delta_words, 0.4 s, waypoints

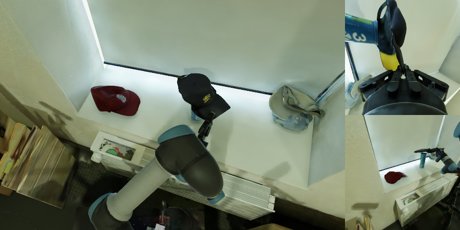R 167 980 500, 43 -46 78, -30 -88 -36, 6. Camera 1257, 0 89 46, 100 0 0

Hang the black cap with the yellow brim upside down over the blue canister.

R right 1 down 16 tipaway 0 close 6
